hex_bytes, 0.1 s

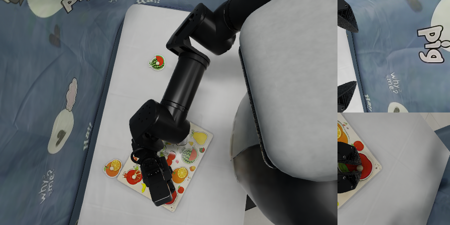R -8 860 -112, 21 80 -56, -94 0 -35, 11. L -204 636 -228, -75 56 34, 41 0 91, 92. Camera 887, 0 98 18, 100 0 0

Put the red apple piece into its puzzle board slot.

7F6803808800800800FFF800800800800800800000
